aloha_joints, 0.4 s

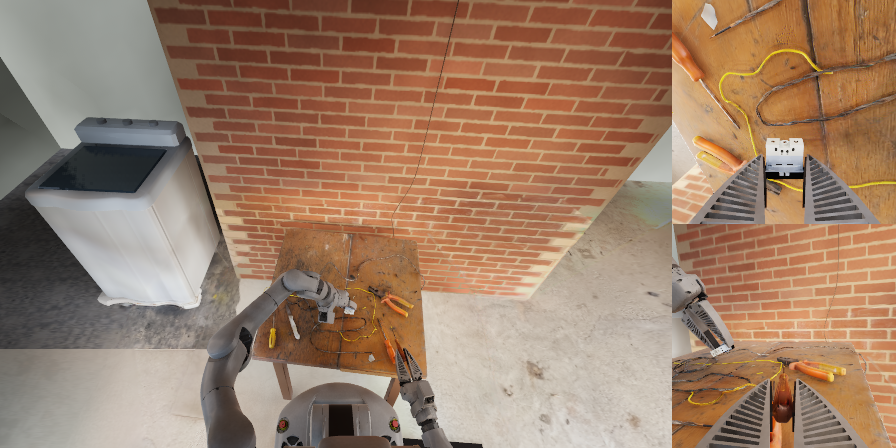R joints -113 -42 -17 -105 26 36 -14, 427 -227 79, 98 21 -6, 20 -98 -6, 23. L joints 7 28 66 -73 64 -56 -35, 614 -37 93, 27 -45 -85, 33 87 -36, 40. Camera -93 46 1293, 70 -2 -71, -1 -100 2
[0.115, 0.496, 1.147, -1.283, 1.115, -0.986, -0.615, 0.33, -1.970, -0.738, -0.288, -1.838, 0.456, 0.626, -0.248, 0.19]

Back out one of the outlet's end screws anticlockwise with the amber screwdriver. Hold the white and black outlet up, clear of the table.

[0.326, 0.679, 1.010, -1.438, 0.919, -0.838, -0.545, 0.25, -2.074, -0.741, -0.267, -2.062, 0.459, 0.482, -0.304, 0.11]
